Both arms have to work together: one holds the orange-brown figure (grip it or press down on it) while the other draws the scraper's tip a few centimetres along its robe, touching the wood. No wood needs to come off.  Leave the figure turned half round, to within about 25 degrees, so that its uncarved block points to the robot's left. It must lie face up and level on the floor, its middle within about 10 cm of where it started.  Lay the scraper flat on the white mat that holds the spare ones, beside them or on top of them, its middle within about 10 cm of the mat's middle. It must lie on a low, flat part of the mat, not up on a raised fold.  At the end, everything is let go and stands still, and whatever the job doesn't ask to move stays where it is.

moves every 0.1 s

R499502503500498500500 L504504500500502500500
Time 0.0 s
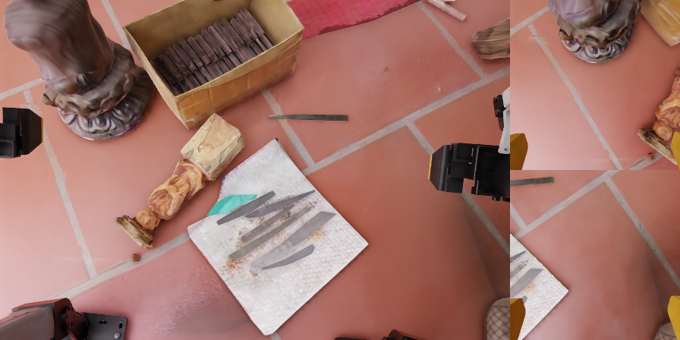C568 R581626303504589545600500491093 L412623317502585552600503493093

R497504507499496500500 L508508501499503500500
R494510515498491499500 L517519502499507500500
R491515523498486499500 L526525502499510500500
R490512522499486499500 L523520502501509500500
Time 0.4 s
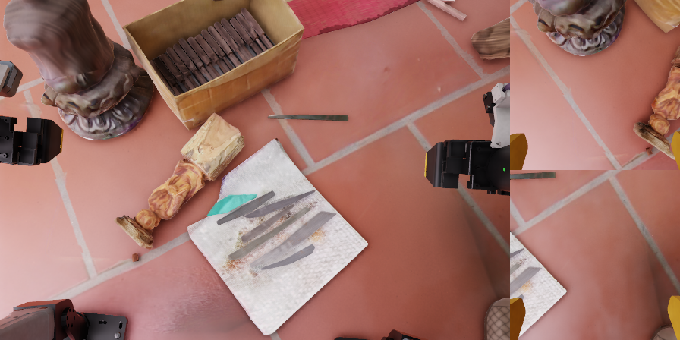C568 R581629306502591542600499497093 L418632316506589546599501485093

R488513524500484499493 L523516502503509500500
R486513526500482499493 L524516503505510500500
R484515529500480499495 L530522501503512500500
R487512523500484500500 L521514502503509500500
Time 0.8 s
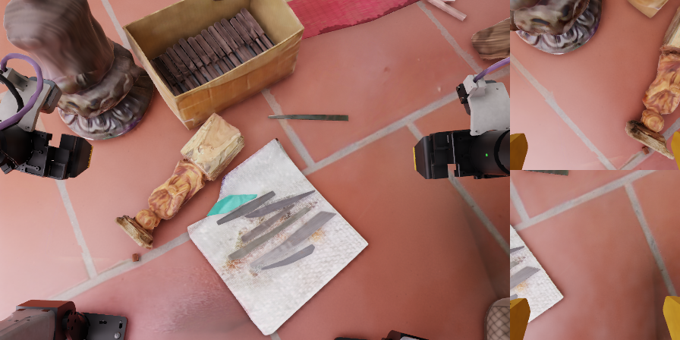C568 R578635313497592539599498511087 L426640316511590543597501474093

R487510523501484500500 L521514502504508500500
R485509523502483500500 L523517502504509500500
R482512528501480500500 L530525499503512500500
R480514531501478500492 L530526498502512500500
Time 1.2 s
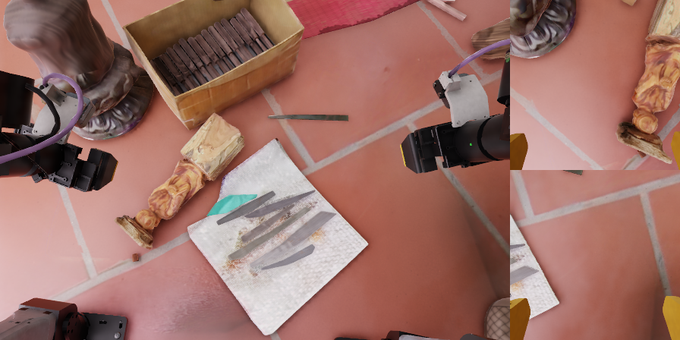C568 R575640319492593535597499525085 L433649314515590540593500463093

R480513532502478500492 L530525498503512499500
R480509532503478500500 L530524498504512499500
R479507532504478500500 L530525496504512499500
R478508532504478501500 L530525495504512499500
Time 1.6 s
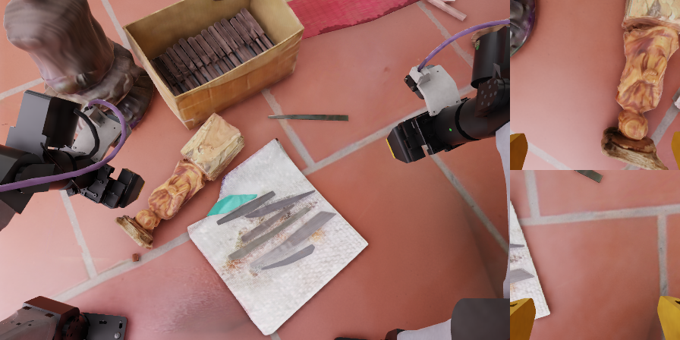C568 R571646327486594531590499543079 L442661311520592535587500451093

R478510531503478501500 L530525495503512499500
R476513533503476501492 L529524494503512499500
R474516535503475501492 L529524494503511499500
R476513529503478502500 L523520495502509499500
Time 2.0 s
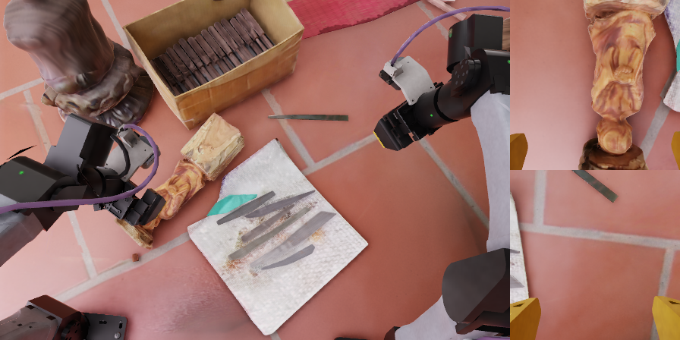C568 R566653336481594527580499560072 L451670307524592532580500440093

R475515528503478503500 L516515497502506499500
R474515528503477503500 L512511500502504499500
R476513526503479503500 L509509500501503499500
R474518526503478503500 L507506499
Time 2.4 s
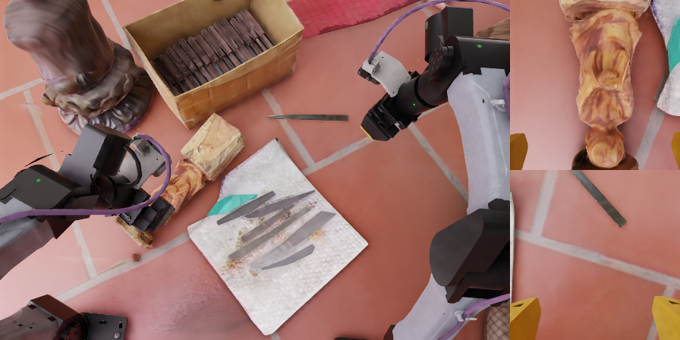C568 R561659344475594524567499574072 L454673306526591532577500436093

R473521525502476503500 L504504500
R475518523502478504500 L503503499
R473522523502478504500 L502504499
R471526519501477504500 L502504498
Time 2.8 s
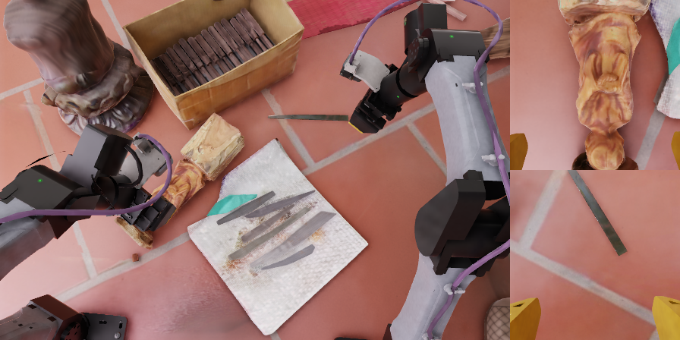C568 R556667353470593521552498585072 L454673307527591533577500436093

R473523516501479504500 L502503498
R471527515500478505500 L501502499
R471530513500477505500
R473527511500479505500
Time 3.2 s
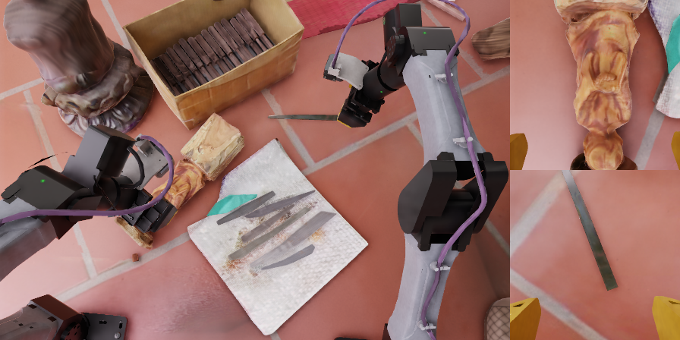C568 R550676361466592518535495594072 L455674306527591532576500435093

R475530504497481505500
R478527500496484505500
R481524498496486505500
R483520495495488505500
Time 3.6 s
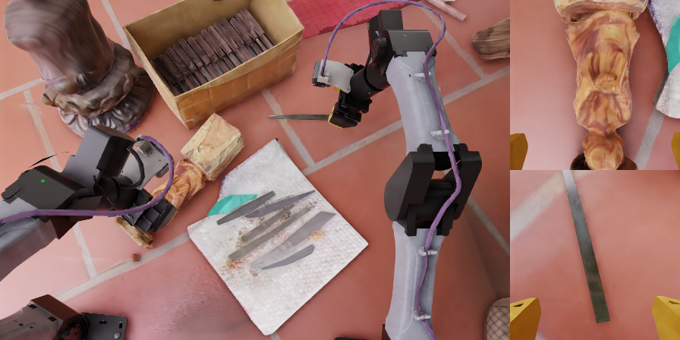C568 R547684364463592514522494597072 L455674306527591532576500435093

R486518492494491504500
R487516491494493504500
R488515489493494504500
R489513490493495504500
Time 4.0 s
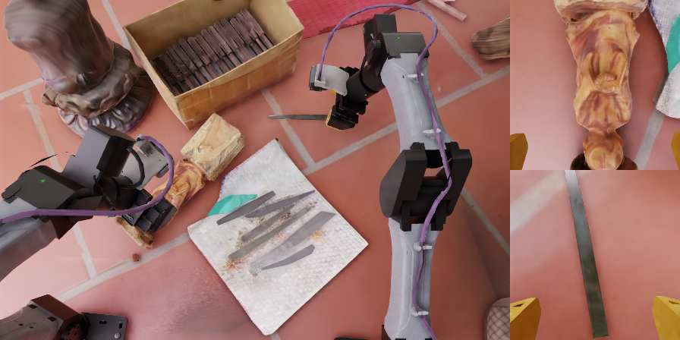C568 R546688365462592511518495598072 L455674306527591532576500435093

R489514490493496503500
R489512489493496503500
R489512488493496503500
R490512488493497503500
